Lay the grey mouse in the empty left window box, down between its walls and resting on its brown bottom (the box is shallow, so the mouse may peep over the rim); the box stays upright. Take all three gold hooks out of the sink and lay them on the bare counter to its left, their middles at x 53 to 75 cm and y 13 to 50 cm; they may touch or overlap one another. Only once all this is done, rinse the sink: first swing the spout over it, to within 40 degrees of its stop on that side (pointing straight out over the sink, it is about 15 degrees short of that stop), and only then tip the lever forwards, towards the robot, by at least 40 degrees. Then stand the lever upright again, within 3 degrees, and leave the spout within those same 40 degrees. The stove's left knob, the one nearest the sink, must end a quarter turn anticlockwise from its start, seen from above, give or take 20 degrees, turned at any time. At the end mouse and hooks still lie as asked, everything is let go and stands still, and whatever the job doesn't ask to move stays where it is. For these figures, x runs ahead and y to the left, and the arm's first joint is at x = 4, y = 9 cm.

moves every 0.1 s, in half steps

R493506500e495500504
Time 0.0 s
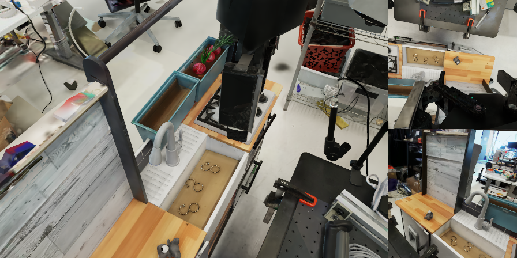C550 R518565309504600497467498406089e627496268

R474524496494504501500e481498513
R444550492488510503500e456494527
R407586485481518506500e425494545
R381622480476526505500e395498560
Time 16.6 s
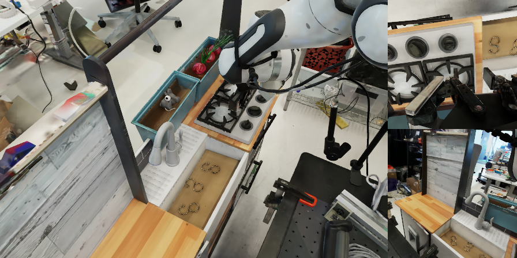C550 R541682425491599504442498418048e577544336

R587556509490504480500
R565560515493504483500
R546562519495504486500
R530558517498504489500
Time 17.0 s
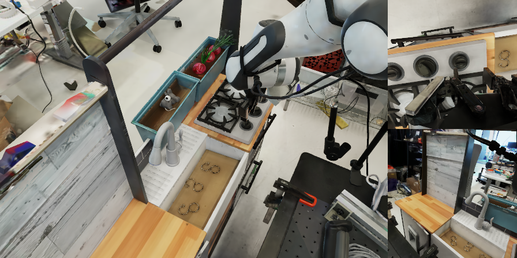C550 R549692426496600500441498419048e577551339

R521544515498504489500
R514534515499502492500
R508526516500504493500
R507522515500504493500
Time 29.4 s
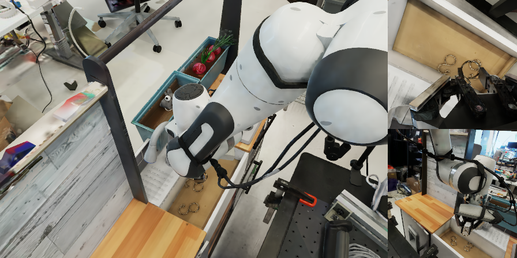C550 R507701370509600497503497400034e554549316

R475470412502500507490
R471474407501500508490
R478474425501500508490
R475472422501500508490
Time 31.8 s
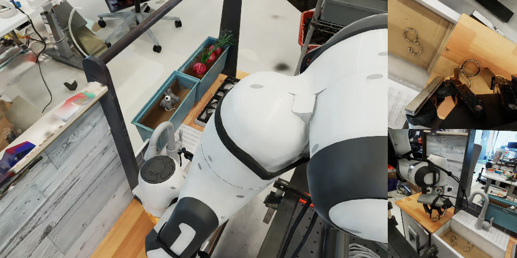C550 R488708326503600500502500400048e544549295

R493470500
R495442504
R510440530500506507500
R529444556500512507500
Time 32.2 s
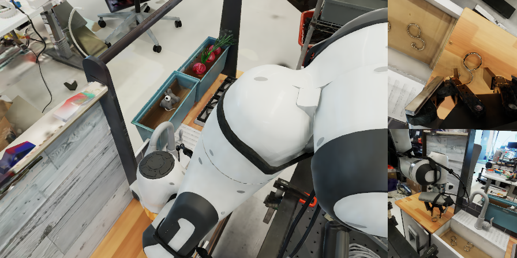C550 R485704329500600501501501400048e545548296

R547454574500516507500
R546468556499510504500
R547478554499510504500
R544484552500510507500
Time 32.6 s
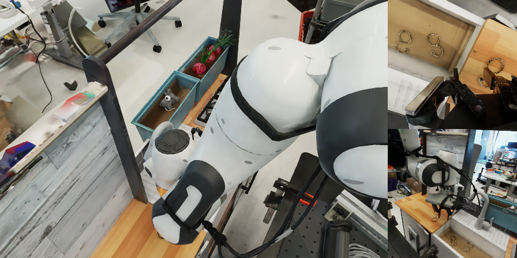C550 R491702341498600502492502400048e548545302

R544486559500512510500
R537486544500508507500
R538494550500510507500
R537502554500510507500
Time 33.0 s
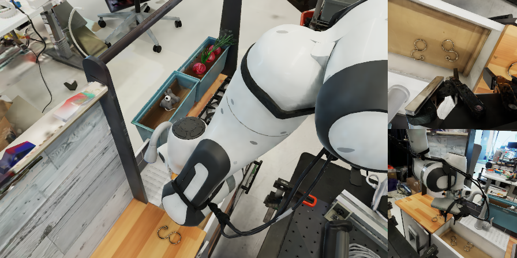C550 R496702351495600503483502401048e551546308

R539510563500512510500
R532512548500508507500
R531524550500510507500
R527536552501512508500
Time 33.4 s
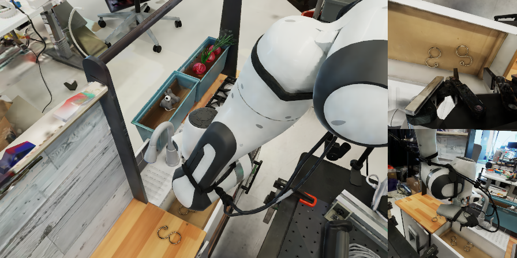C550 R502704360492600504475502403048e554548315

R524546559503512510500
R516540546501508508500
R516546549501510508500
R514552552503510510500
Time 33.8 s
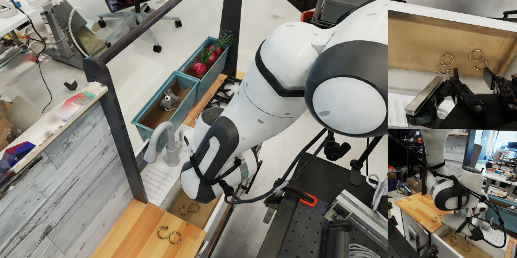C550 R506711368489599506467502405048e556554321

R515558558503512510500
R510548547501508508500
R499552542501506508500
R487548535502502507500
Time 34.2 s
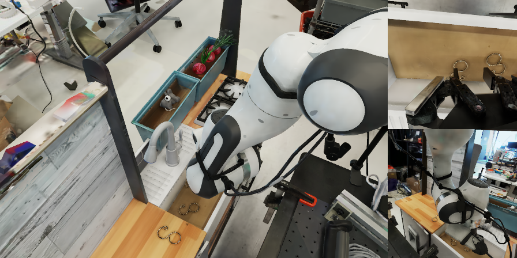C550 R510718376487599507461501408048e559561327

R479546529502500507500
R478542524
R480536520502500504500
R481530516
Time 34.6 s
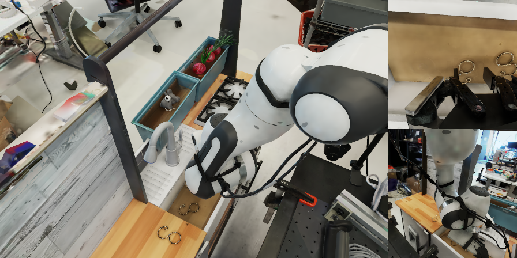C550 R508724379486599508460501409048e559568328

R482524514
R482520511
R483518510
R484516508
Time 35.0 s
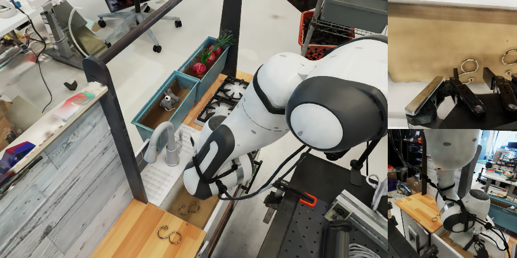C550 R506727380485598509459502409048e558572329

R486516505
R489512502
R491508499
R494504498
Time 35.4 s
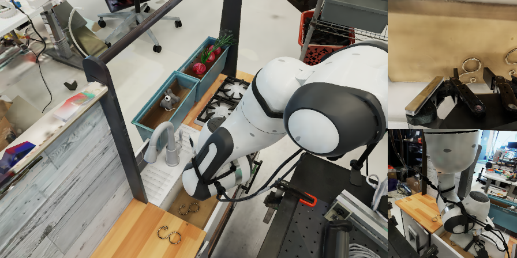C550 R505729381484598509459502409048e558574329

R495502496
R495500496
R495498496
hold
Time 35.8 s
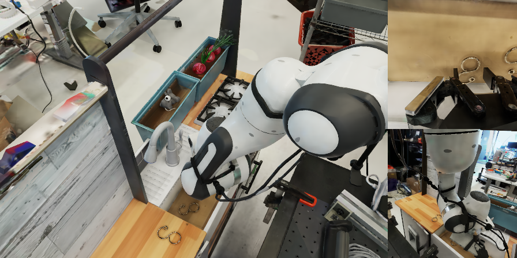C550 R505729381484598508460501409048e558575329

hold
hold
R503500502
R503500502
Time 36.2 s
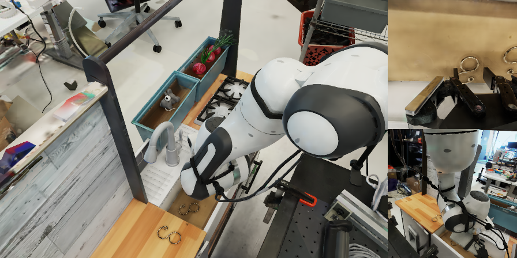C550 R504729381485598508460501408048e558575328

hold
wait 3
R499508502
R497518500
R498524503
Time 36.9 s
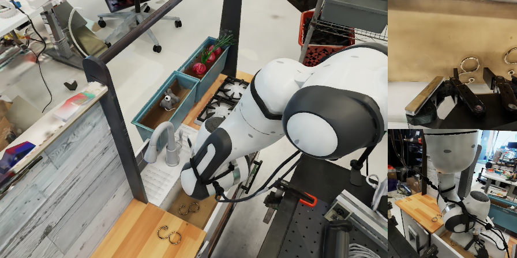C550 R505730381485599508460501408048e558575328

R498526503
R498526503
R498524503
R498522503
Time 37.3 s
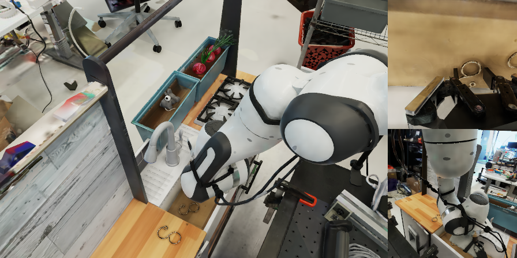C550 R505733381485599508460501408048e558578328

R498520503
R499518502500500500460
R500518500500500500460
R502518497500500500460
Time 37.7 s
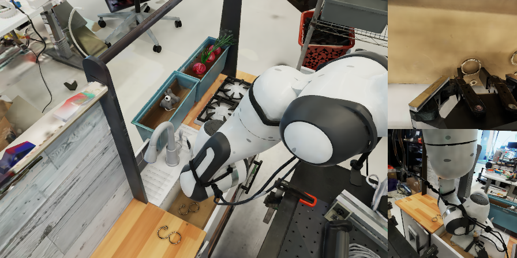C550 R504733382485598508460502408035e558579328

R505520494500500500465
R507490490500500500467
R510462490500500500467
R507420473499500502467
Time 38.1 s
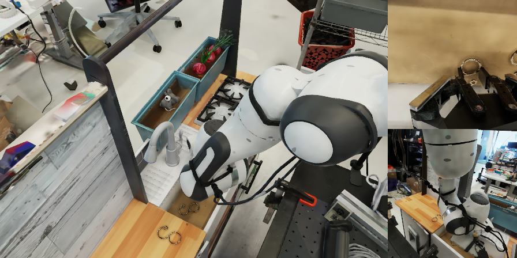C550 R504732382485598508460502408034e558577328

R506380455
R497354426501500506490
R500378428
R499376410
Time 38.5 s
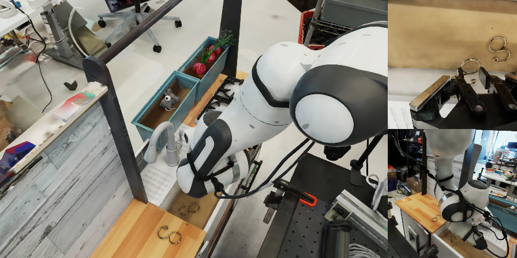C550 R501718376483598509461501408034e557564326

R495382395501500506490
R489380379502502507490
R483398377502502507490
R479414383502502507490
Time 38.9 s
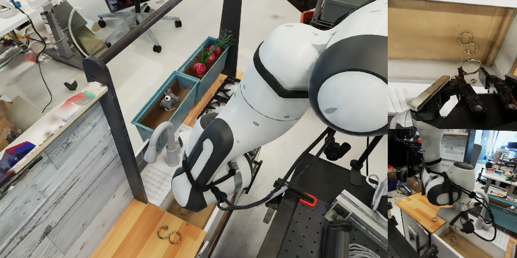C550 R496705362480598509461500408034e555551319

R478432395502500507490
R488450425504500505490
R485464429504502505490
R479470430504502505490
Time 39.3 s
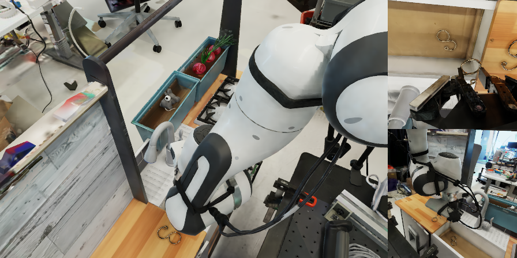C550 R491700349478597509461500408034e553546312

R468474422502502507490
R474476434502502507490
R471476432502502507490
R467476429504502505490
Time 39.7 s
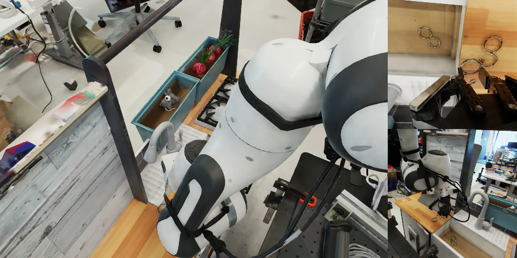C550 R485699339476597510461499408034e550545305

R462476423504502505490
R470476436504500505490
R468486439505500506490
R465498443505502506490
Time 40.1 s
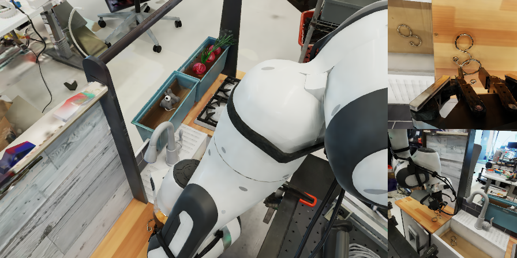C550 R479699327474596509461499408034e547546298

R469504450505502506490
R471526459505502506490
R474546468505502506490
R482550487505502504490
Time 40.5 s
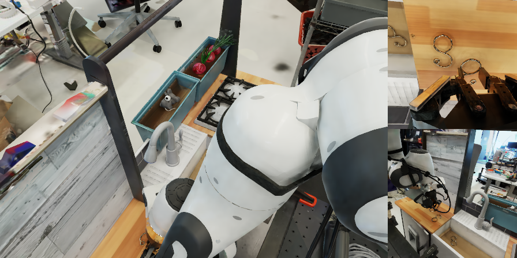C550 R475701319473596510461498408034e544548293

R489544502505502504490
R491528509505502504490
R492512511504502505490
R491502509504502505515
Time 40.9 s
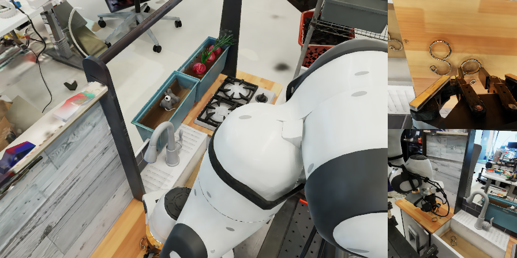C550 R475706319474596510461499408034e542553293

R493498507504502505515
R494498505504502505515
R495500506502502504509
R501476506
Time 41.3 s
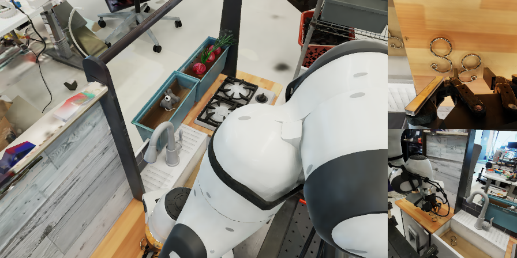C550 R474706320473596511461500408049e542553293

R505450506
R527446524498496496500
R553446543497492490500
R576454552493488485500
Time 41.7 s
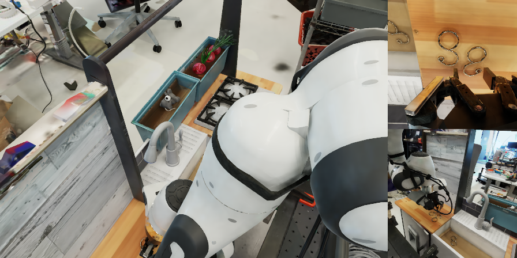C550 R475702324473595512461501408049e544550294

R591468559491486481500
R596476558490484480500
R596482555491482479500
R574482531492484484500
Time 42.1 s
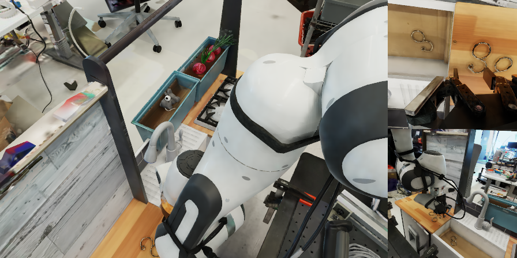C550 R485701334479597509464501407049e548546301

R569490528492484484500
R569496531492482484500
R577502541491480481500
R562498533492484484500
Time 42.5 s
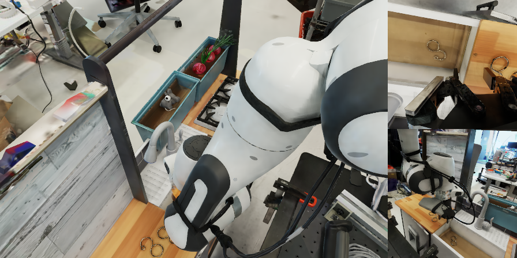C550 R495703342487599505470501405049e550545306

R556512536492484484500
R549526538492482484500
R546540546490482483500
R533536536492486487500
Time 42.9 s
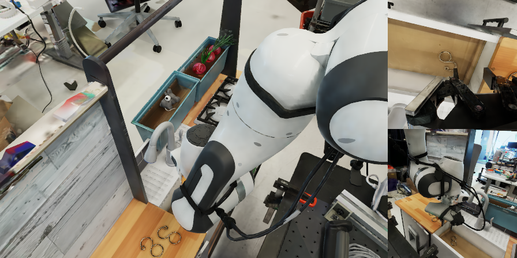C550 R501705347493600502475500403049e551546309

R526552539492486487500
R522566538492484487500
R519576541493482485500
R515564533494486488500
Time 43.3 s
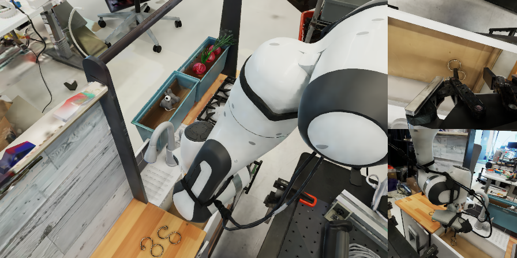C550 R505713353500600499479499402049e551552313

R505562531494488491500
R494556525495490494500
R491550523496490495500
R490546520496492495500
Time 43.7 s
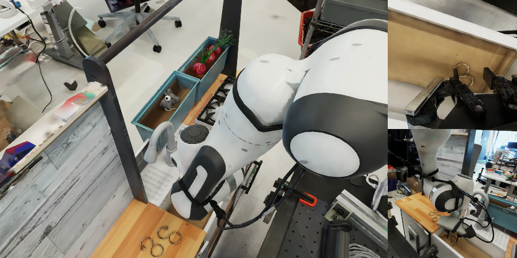C550 R505722357503600498482499402049e549562315

R494540518496492495500
R494534515495494496500
R493528512497494498500
R495522511497494498500
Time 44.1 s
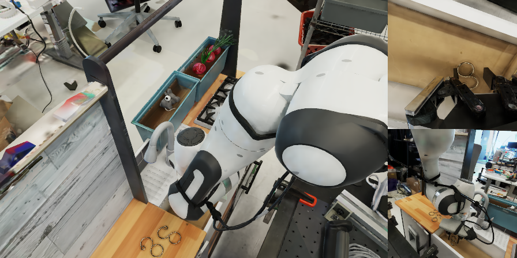C550 R504726359504600498483499401049e549567315

R496520509497494498500
R497520508497496498500
R497518508497496498500
R501514506497496498500
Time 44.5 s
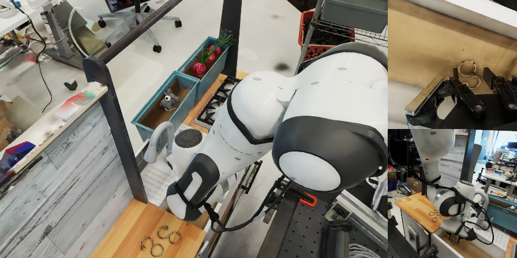C550 R502728360503600498484499401049e548570315

R504510505497496498500
R506506505497496498500
R508504503497496498500
R508502503497496498500
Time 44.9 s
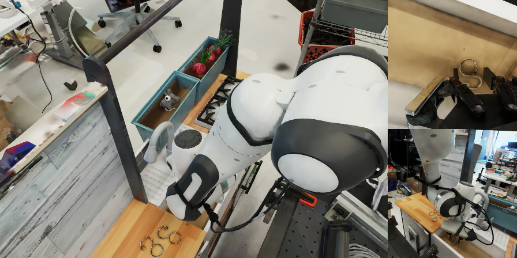C550 R502729360503600498484499401049e548571316

R506502502497496498500
R506500502
hold
hold
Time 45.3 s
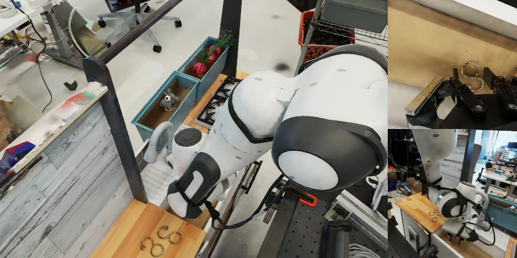C550 R503729361505600498485498401049e549571316

R496500495
R496500495
R496500495
hold
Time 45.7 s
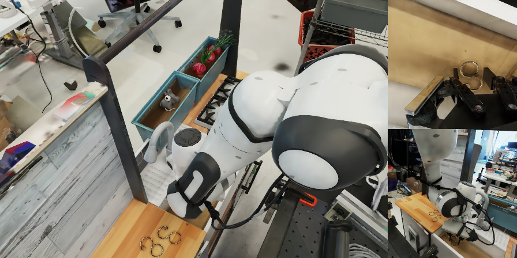C550 R503729361504600497486498401049e549571317

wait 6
R497510500
R496520499
R494524501
R496526499
